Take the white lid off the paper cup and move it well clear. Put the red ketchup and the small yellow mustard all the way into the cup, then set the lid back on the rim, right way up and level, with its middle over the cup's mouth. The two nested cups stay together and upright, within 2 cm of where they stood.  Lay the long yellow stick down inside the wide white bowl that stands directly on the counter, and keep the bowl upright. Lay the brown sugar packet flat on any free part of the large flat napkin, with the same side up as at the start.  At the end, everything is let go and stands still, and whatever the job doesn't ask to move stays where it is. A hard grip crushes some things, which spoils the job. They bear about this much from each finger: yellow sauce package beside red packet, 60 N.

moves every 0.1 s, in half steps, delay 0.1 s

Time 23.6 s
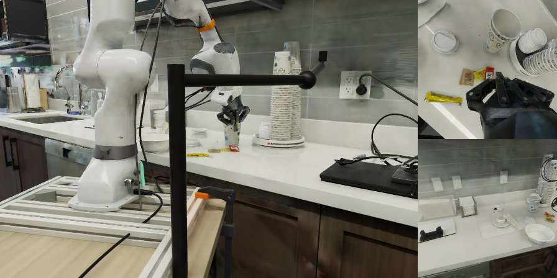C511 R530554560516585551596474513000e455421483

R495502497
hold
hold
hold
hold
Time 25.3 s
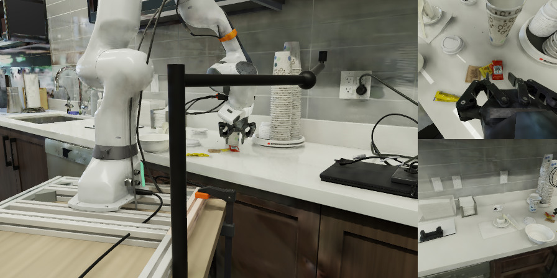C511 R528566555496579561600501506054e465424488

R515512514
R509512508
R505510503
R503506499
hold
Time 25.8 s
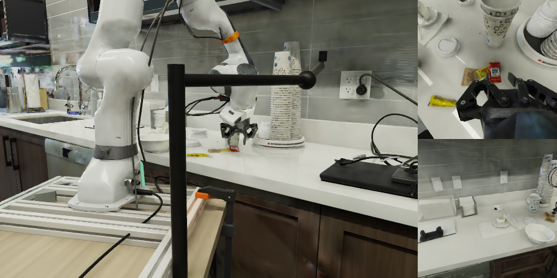C511 R530568557496579562600501504054e466426490

hold
R499496497
R499496497
R499496497
R499496497
R499496497
R499496497
R499496497
R499496497
R499496497
R499496497
R498496499
R497498498
R497500498
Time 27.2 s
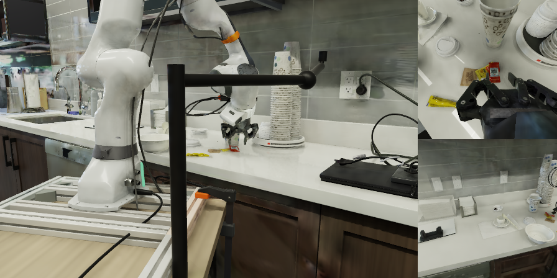C511 R531567557497578562600501504054e466426490

R495502497
R497502498
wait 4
R495512504500500507500
R490524508500500512500
R489532510501500514500
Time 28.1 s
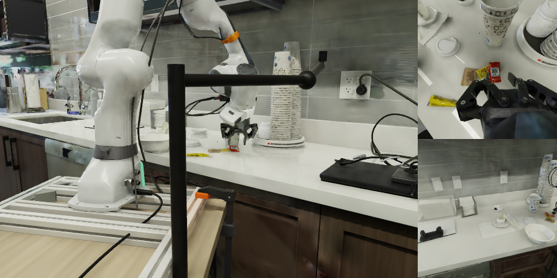C511 R530568557496578562600501504054e466426490

R490540513500500516500
R496542511499500513500
R503540511498502511500
R506530513500502507500
R510522515501502505500
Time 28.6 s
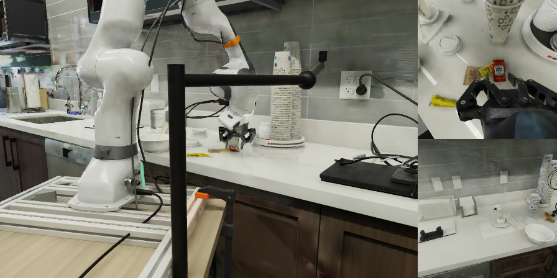C511 R527572556493579561600506504054e468427492

R510514515
R511512516
R511510513
R511512513
R510512511
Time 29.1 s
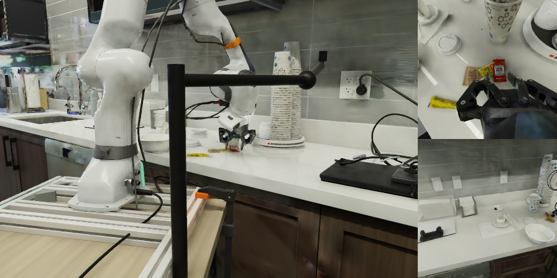C511 R528573557492578562600506504054e469428493

R508510507
R504508505
hold
hold
R498502496
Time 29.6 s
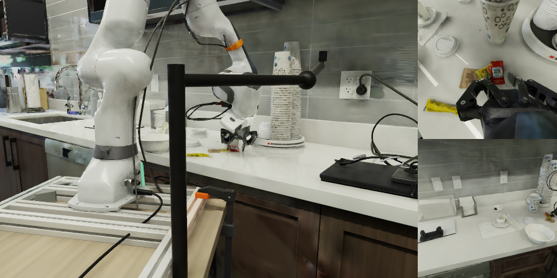C511 R529574559492578562600507504054e470429494

R496502495
R496502495497500501492
R496502495497500501492
R496502495497500501486
R493504496497498501492
R493504496497498501494
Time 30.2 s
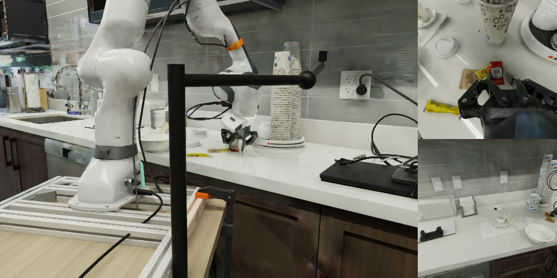C511 R530573559492578563600508503038e470429494

R492506493
R492506493
R492506493
R492506493
R492506493
R492506493
R492506493
R492506493497498501492
R492506493497498501492
R492506493497498501493
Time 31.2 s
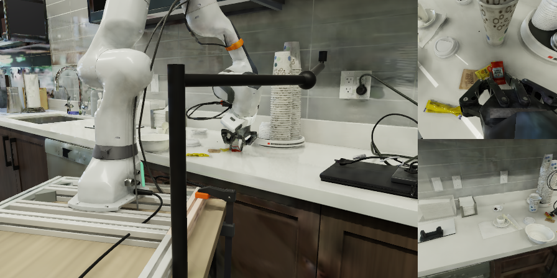C511 R530573559492578563600508503035e470429494

R492506493497498501495
R491506495
R491506495
R491506495
R491506495
R491506495
R491506495
R491506495497498501466
R491506495
R491506495
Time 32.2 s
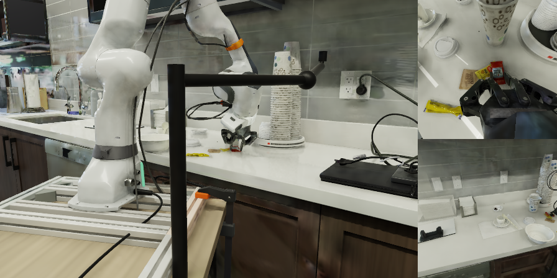C511 R530573559492578563600508503034e470429494

R491506495
R491506495
R491506495
R491506495
R491506495
R491506495
R491506495
R491506495
R491506495
R491506495
R491506495
R491506495
R491506495
R491506495
R492476493496494495490
R492448493495490490490
R494408494486470466490
R498368496481454442490
R497338501479442427490
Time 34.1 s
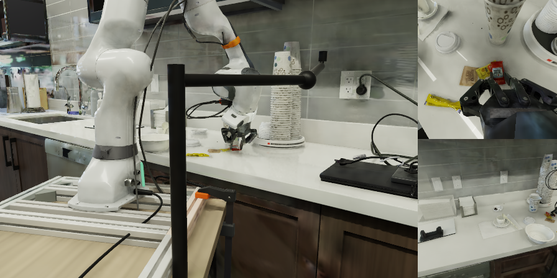C511 R531569558494583555599497516034e466426490

R493322503478434421490
R488328504476434427490
R486366501484450446490
R487378502483452450490
R491410495486464461490
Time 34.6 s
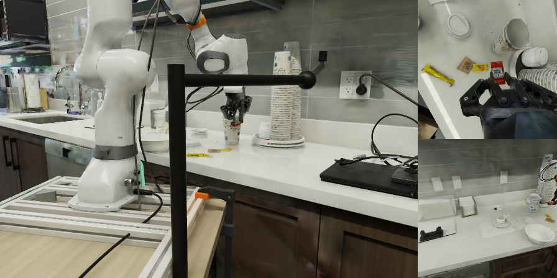C511 R531544561510590542577466554034e452419477

R497402512477456456490
R501388529471444447490
R502396562461434441490
R502408590454428442490
R508444610447428445490
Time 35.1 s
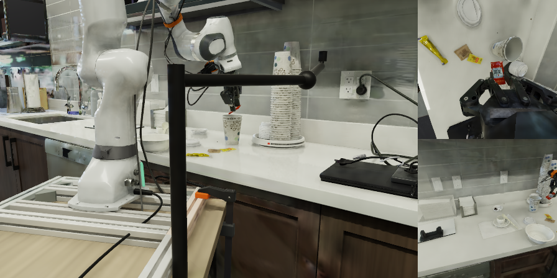C511 R529530569526592529539463584034e447418473

R515474621443428447490
R525500632438428451490
R530514640436428455490
R533508608454450468490
R530498574474472482490
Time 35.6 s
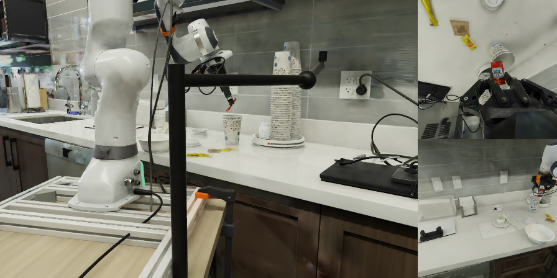C511 R528530589545589511488494599034e452420484

R527488540489486491490
R525476517495492492490
R518470509497494493490
R516470505497494493490
R511476502496496495490
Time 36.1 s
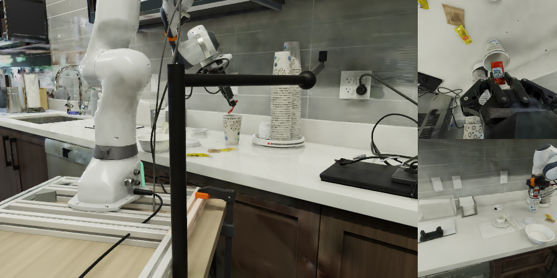C511 R530531594547588509484498599034e457423490

R505484499
R501492498
R497496498
R498498496
R498498496
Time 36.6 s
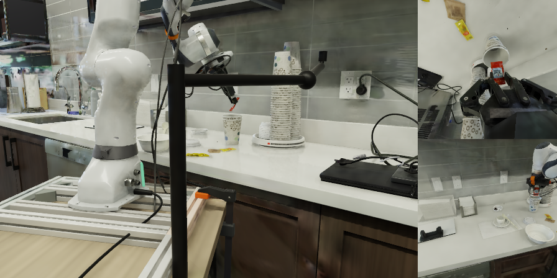C511 R531529595548587508483500598034e457423490

R498500496
R498500496
R498502496
R498502496
R498502496
R498502496
R498502496
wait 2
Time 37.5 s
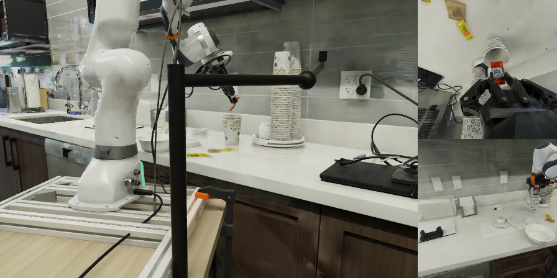C511 R531529594548587508483500598034e457423490

hold
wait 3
R499526502
R499550502
R498576503
R500594507
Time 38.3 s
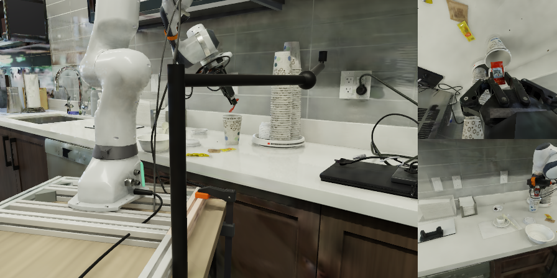C511 R530532593548587507482502598034e458423491

R503594511
R506584513
R507568516
R507556516
R506536518
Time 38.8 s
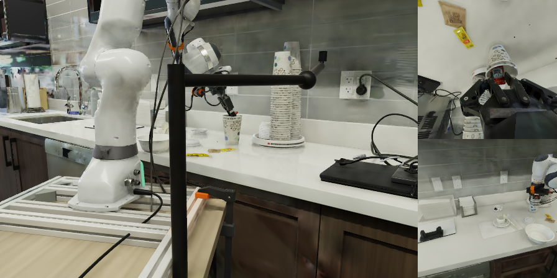C511 R530546592548588507482502598034e462426494

R506524518
R506514518
R506510518
R506508518
R506508518
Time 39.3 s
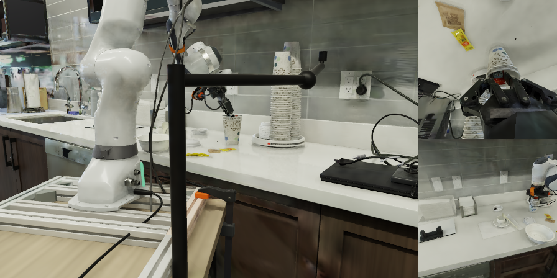C511 R530548592548588508482501598034e463427496

R505508515
R506508513
R504506509
R503502507
hold
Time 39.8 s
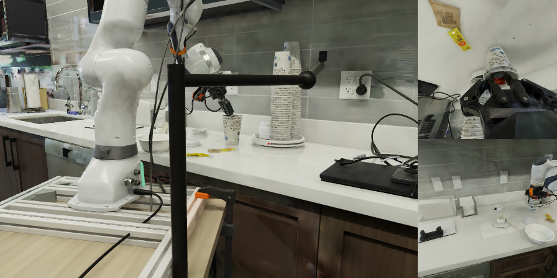C511 R530549594548587508483500599034e464428497

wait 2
R499498497
R498498496
R498498496
R498498496
R498498496
R498498496
R498498496
R498498496
R498498496
R498498496
R498498496
R498498496
R498498496500500500514
R499500497500500500512
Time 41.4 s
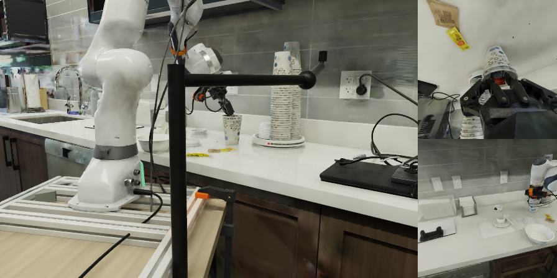C511 R531549594548587509483500599034e464428498

R498500496500500500512
R499500497500500500506
R499474497
R501448498
R500422496498498503500
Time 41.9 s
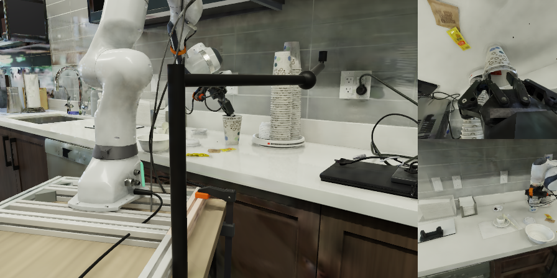C511 R531547594549587509483499598046e462427496

R496406491496498507500
R484422449486490524500
R471444408475482541500
R463484372470476554500
R459510356468470560500
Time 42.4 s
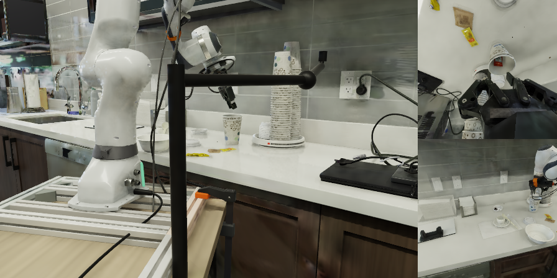C511 R529534585534594503477505597046e457423489

R456552368471468564500
R457582385474468566500
R465614418479468569505
R475636445481468570505
R484652476484468572506
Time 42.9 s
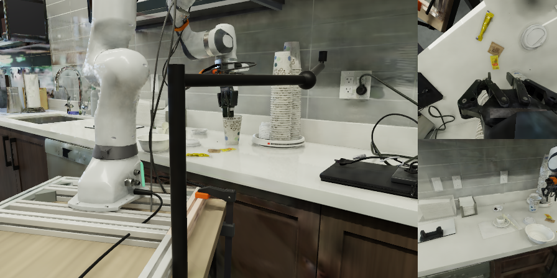C511 R521547561497599487456510589050e460423487

R495662501487470576500
R504620521494480557500
R513578533499490537500
R513536533502496520500
R507506530504498512500
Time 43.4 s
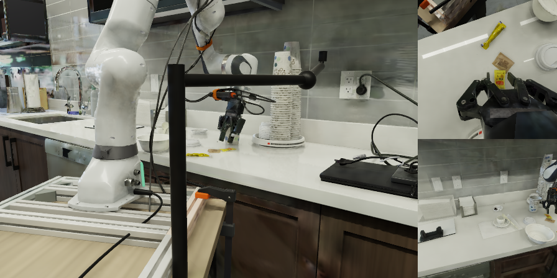C511 R519568558471593478444503583052e476433497

R503494525504500509500
R501494522505500508500
R501500517503500507500
R500508512
R501510505
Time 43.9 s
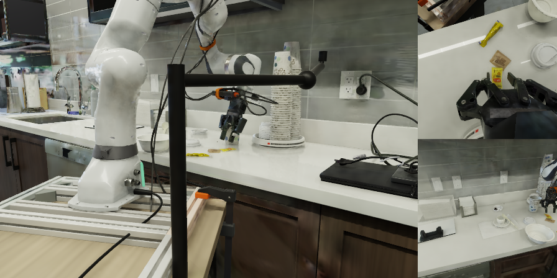C511 R520566560468593479444499583052e478435498

R501510503
R500506500
hold
R501496498
R501494498
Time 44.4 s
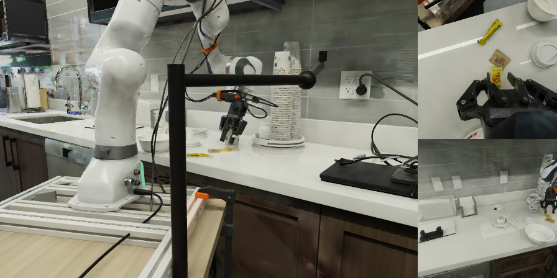C511 R520567561467592479444499583052e479436499

R499496497
R499496497
R499496497
R499496497
R499496497
R499496497
R498496496
R498498496
R498498496
R498500496
R498500496
R498502496
R498502496
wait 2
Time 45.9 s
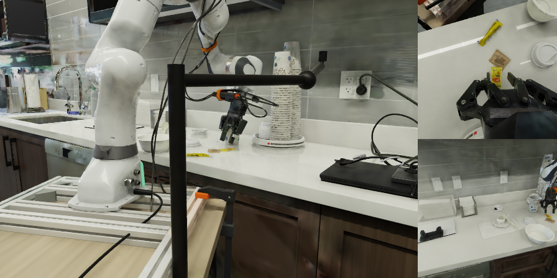C511 R520567561467592479443499582052e479436499

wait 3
R503514502
R505528503
R505538503
R508546507
R508546507
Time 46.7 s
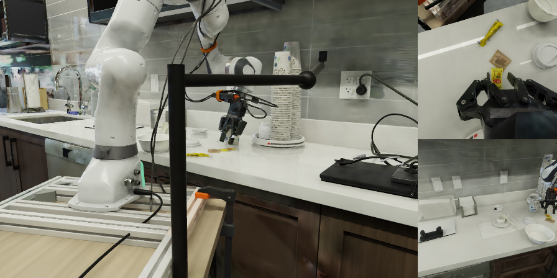C511 R519569560467592479444499583052e479436499

R508544510
R508536510
R508530510
R509524508
R509520508
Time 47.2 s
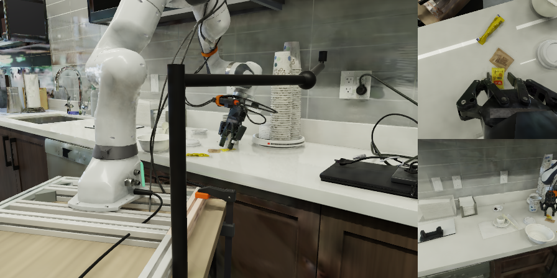C511 R519573560467592479444498583052e480438500

R509516508
R509516508
R509516508
R509514508
R508512507498500499491
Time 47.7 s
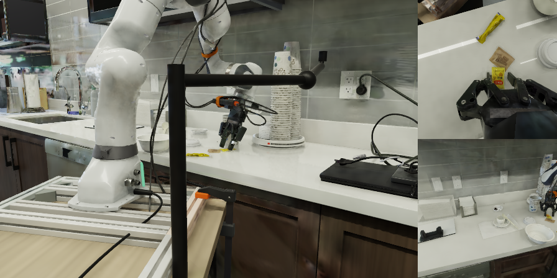C511 R519574560467592480444498583052e481438501

R508506507498500499491
R506504506498500499485
R501506503498500499492
R500506500498500499485
R498508499500500500491
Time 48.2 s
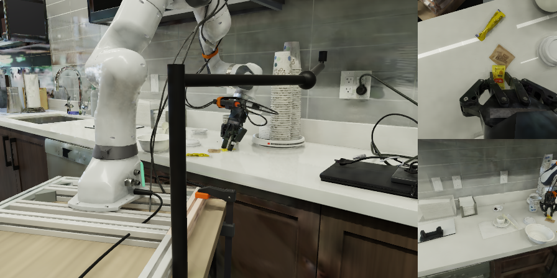C511 R520574561468592480444499583034e481439501

R498510499500500500466
R497510501500500500469
R497480501499502497469
R497450501501504494469
R501400503506512475490
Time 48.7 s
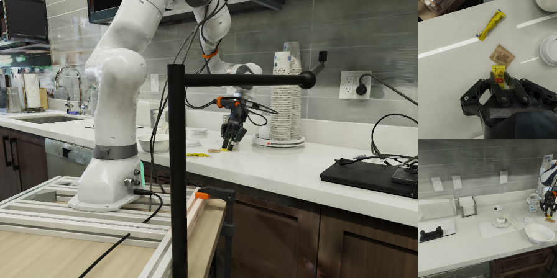C511 R520574561468593479444499583031e479437500

R503350502510518457490
R504310505515524441490
R495290501518528436490
R494296517521530434490
R498312531523532435490
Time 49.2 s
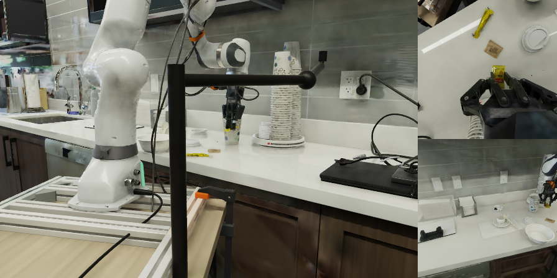C511 R525547570496599490456507590031e466427493

R510358565527532437490
R518396595527532439490
R522470607531530441490
R523528612532528442490
R517544576524520463490
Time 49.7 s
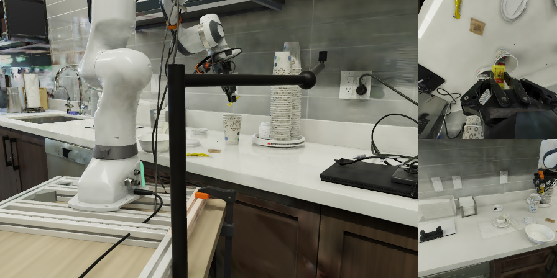C511 R529528589538592505477505597031e455422487

R508540540515512483490
R507514511508508495490
R513488498505504496490
R512476496503504495490
R510478492
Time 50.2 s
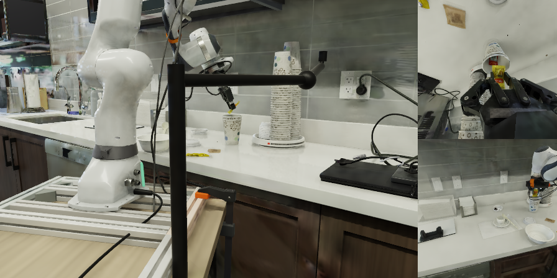C511 R530535595544590508481500598031e458424492

R506484490
R503488488
R500492488
R497498489
R495502490
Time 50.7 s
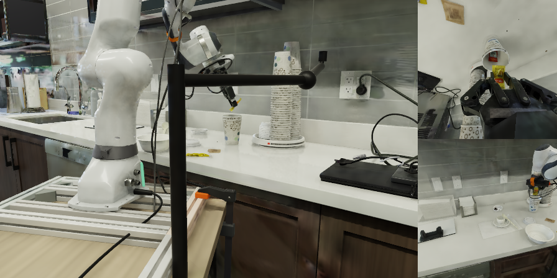C511 R531532595545589509483499598031e458424492

R494504491
R494504494
R495502497
hold
hold
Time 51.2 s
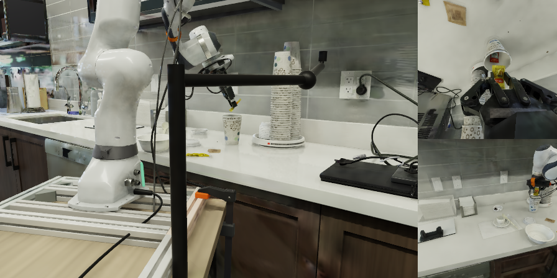C511 R531533594545589508483500598031e458423491

hold
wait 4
R502530501
R499560502
R499582502
R499596509
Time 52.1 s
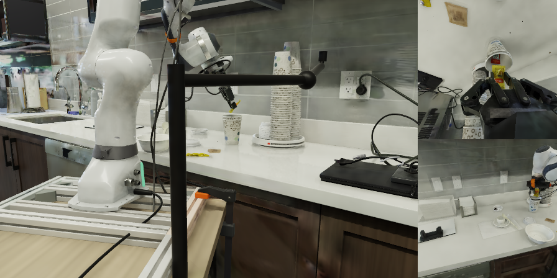C511 R530537592547588506483502599031e459424492

R502588513
R505574515505498503490
R507550516505498503490
R504530516
R504516516
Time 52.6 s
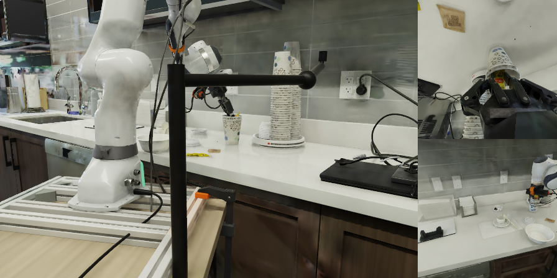C511 R530548592545589506483501599031e462427496

R504508516
R504508516
R504508516
R503508514
R503508511
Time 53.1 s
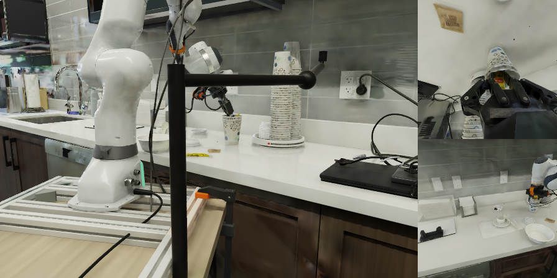C511 R530549593545589508483500599031e463427497

R504506509
R503502507
R502500504
hold
hold
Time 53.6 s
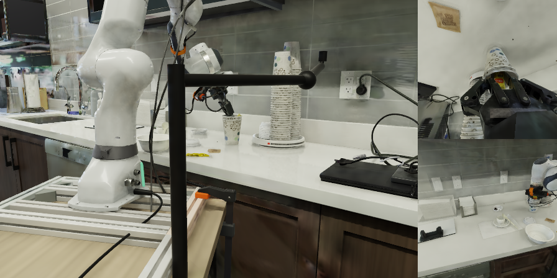C511 R530550594545589509482499598031e463428498

hold
hold
R499500497500500500514
R499500497500500500510
R499500497500500500510
R499500497500500500509
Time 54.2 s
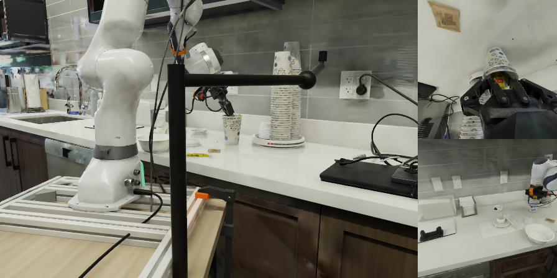C511 R530550594545589509482499598039e463428498

R499470497
R499442497
R491414495496496502500
R478396489492492505500
R425438478481474516512
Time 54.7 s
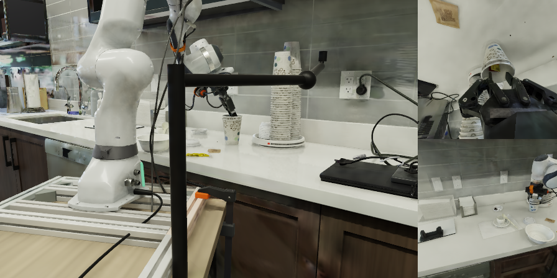C511 R531542595545589510481499598041e461426496

R372486467472456527512
R334542458467442536521
R320574450465434542512
R324592447470430542521
R330598449473428545513
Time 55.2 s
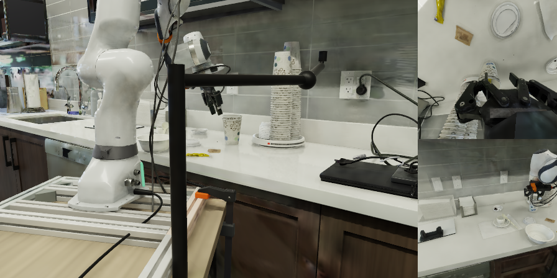C511 R506547592525597506450508586064e456424493

R352616455479426543521
R372634465484426546514
R416604480491446534511
R456566492495468523505
R481528500500486512500
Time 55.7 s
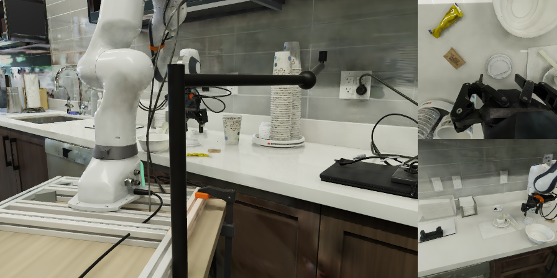C511 R485567586502600499420503560084e458426497

R491502504502492508500
R491492506503496507500
R490492505503496507500
R493494503
R496496500
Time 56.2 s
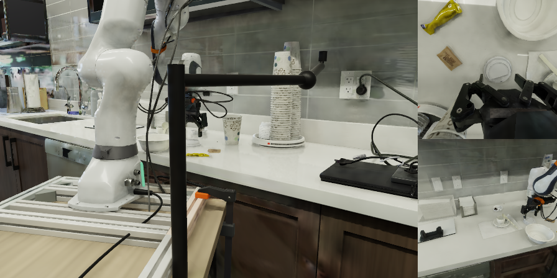C511 R484568587499600500418500558084e460427499

R497496498
R499496497
R499498497
R499498497
R499498497
R499498497
R500498496
R500500496
R499500495
R499500495
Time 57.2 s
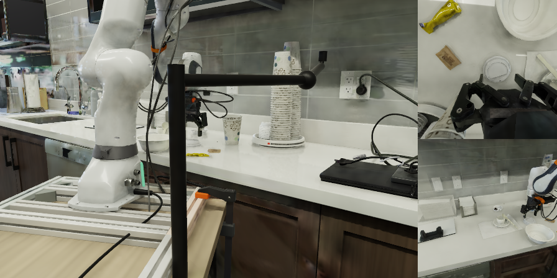C511 R484567587499600500418499557084e460427498

R499500495
R499500495
R498500496
R499500497
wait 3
R498514499
R497528498
R494538499
R496546502
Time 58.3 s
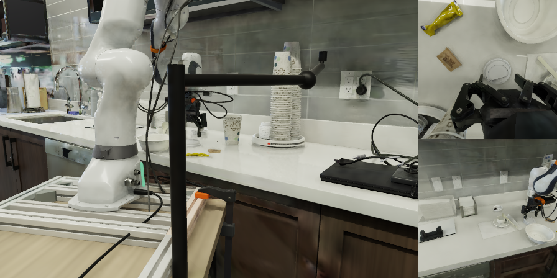C511 R483568585498600499418499557084e460427498

R499546509
R503546514
R505536515
R507528516
R507520516
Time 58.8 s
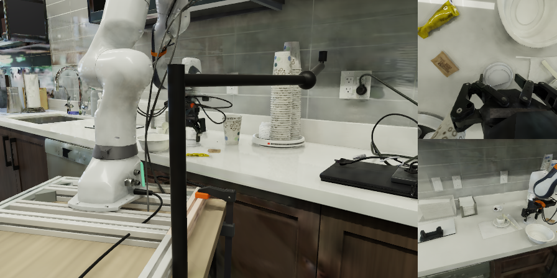C511 R482573584497600499418498557084e462428500

R510516515
R510514515
R510514515
R506514513502502497486
R504512512501502498486
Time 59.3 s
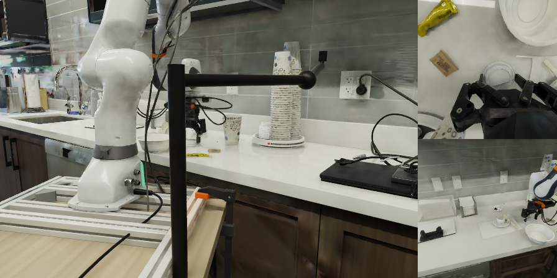C511 R482574585499600500418499557082e462429501

R504508509500500500460
R503504507500500500466
R501506503500500500466
R500506500500500500466
R498474499
